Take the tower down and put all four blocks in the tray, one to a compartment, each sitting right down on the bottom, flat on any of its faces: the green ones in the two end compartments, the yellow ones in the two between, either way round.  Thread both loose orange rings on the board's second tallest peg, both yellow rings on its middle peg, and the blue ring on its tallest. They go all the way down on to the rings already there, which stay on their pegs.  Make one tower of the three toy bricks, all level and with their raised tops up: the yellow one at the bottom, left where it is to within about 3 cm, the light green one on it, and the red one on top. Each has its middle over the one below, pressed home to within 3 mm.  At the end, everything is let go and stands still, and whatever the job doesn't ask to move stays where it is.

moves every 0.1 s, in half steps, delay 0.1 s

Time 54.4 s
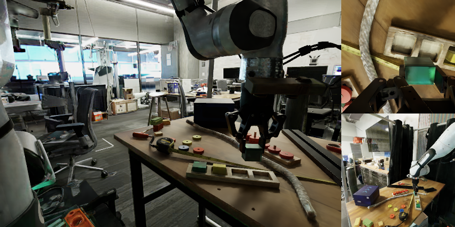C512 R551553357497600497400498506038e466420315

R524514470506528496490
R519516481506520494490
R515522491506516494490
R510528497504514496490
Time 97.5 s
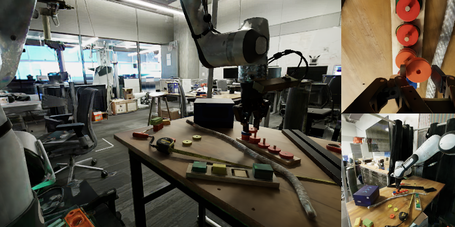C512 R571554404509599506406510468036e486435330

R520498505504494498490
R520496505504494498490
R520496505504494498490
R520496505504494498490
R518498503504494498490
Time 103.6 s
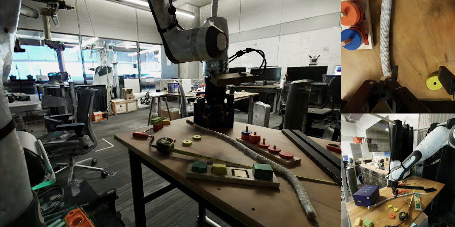C512 R539549415506600504405507471056e472427330

R410490499498510504500
R408490500498512504500
R398492502498512504500
R418492499498510504500
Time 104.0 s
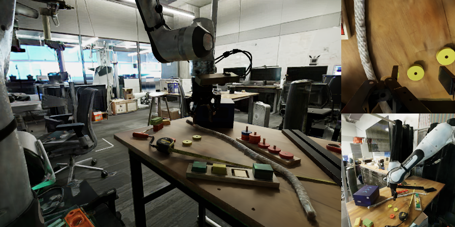C512 R527549417504600503404505473056e467425329

R414496499498510504500
R412502499498512504500
R402506502498512504500
R420504501498510504500
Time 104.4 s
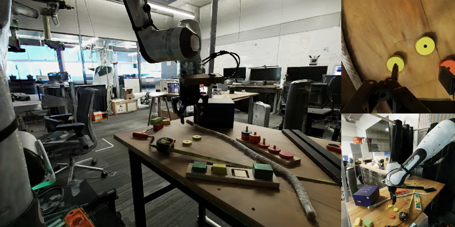C512 R516550419503600501403503475056e464424329

R422516501498510504500
R426528500498512504500
R424538501498512504500
R442530497500510502500
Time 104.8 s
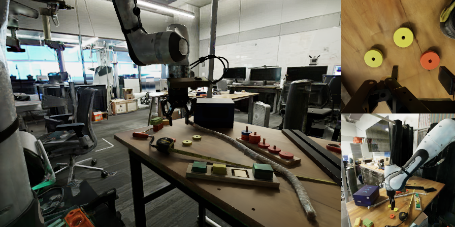C512 R505554421501600500403502477056e462423330

R460538498500510502500
R478542497498510502500
R488548497498510504500
R490548497498510502500
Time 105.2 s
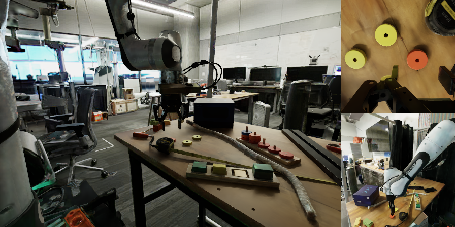C512 R500558421500600501402500480056e462424332

R494538498498508502500
R496532496498506500500
R498526496
R500524498
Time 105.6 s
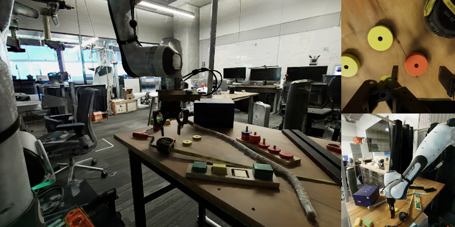C512 R500563421499600500402499481056e464426334

R498524498
R498524498
R498522498
R498518498
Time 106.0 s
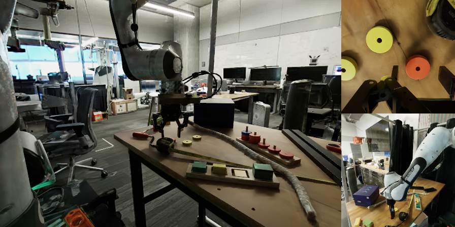C512 R500566421499600500402499481056e466427335

R500514498
R500508498
R500506498
R498504498
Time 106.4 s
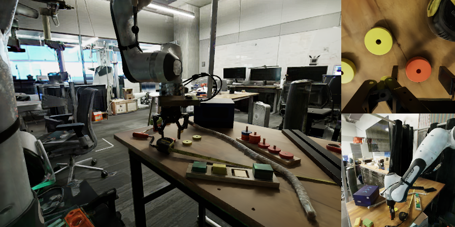C512 R500567421499600500402499481056e466427336

R498504498
R498504498
R498504498
hold
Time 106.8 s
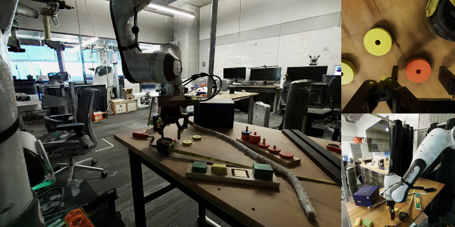C512 R499567421500600500401500483056e466427336

hold
hold
hold
hold
R500500500500500500460
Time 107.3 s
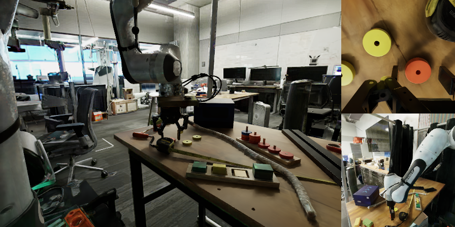C512 R499568421500600500401500483056e466428336

R500500500500500500460
R500500500500500500460
R500500500500500500460
R500500500500500500465
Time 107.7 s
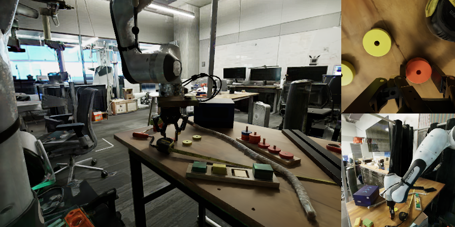C512 R499568421500600500401500483036e466428336

R500500498500500500465
R500500498500500500465
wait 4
R504480498
R508462498
R534452492502496498490
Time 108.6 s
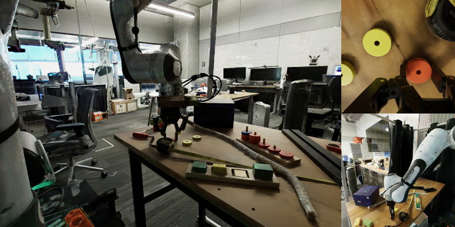C512 R499567421500600500401500483036e466427336

R561444484
R577444477500492498490
R589450473498492500490
R591458473498490500490
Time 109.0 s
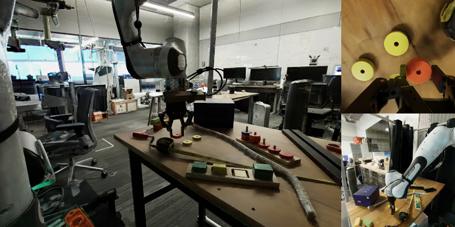C512 R509562419503600502402503483036e466426333

R593462474498490500490
R565470480498490502490
R567472482498490502490
R569472482498490502490
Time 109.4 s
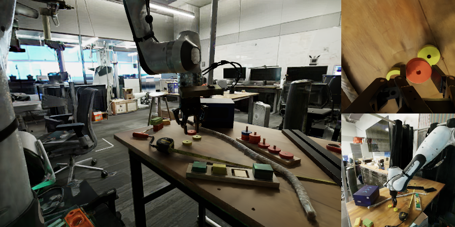C512 R521558416505600503402506481036e468426331

R583472481498490502490
R567478486498490504490
R571480486498490504490
R575482487498490504490
